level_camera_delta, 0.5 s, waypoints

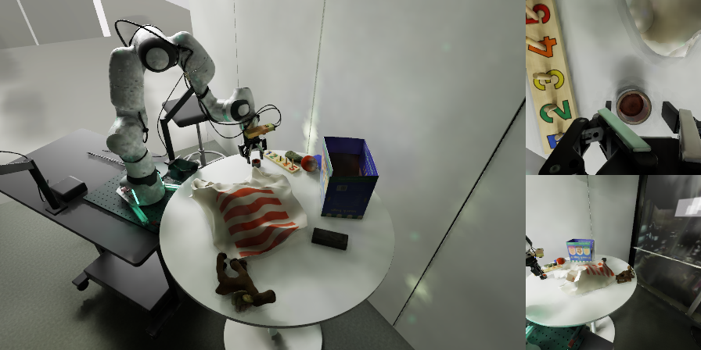R -38 826 1172, 14 96 -23, -86 0 -51, 67. Camera 857, 0 62 79, 100 0 0

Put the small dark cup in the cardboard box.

R504506502500500500497
